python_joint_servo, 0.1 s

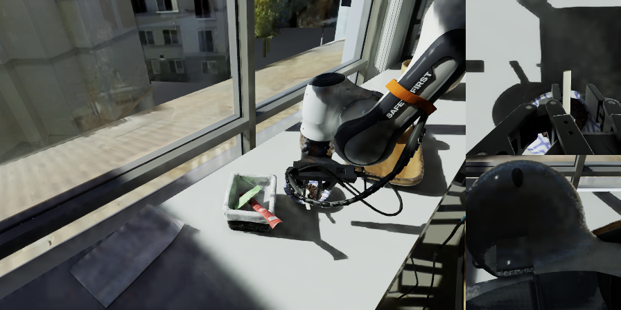R joints -9 11 7 -140 -15 153 77, 493 -20 106, 3 -9 -100, 91 41 -1, 32. Camera 320 559 641, 50 -66 -56, -82 -57 -5
arm.servo_j([-0.156, 0.193, 0.122, -2.442, -0.258, 2.668, 1.337])
arm.gripper.move(0.032)

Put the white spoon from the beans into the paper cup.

arm.servo_j([-0.159, 0.294, 0.108, -2.428, -0.304, 2.759, 1.341])
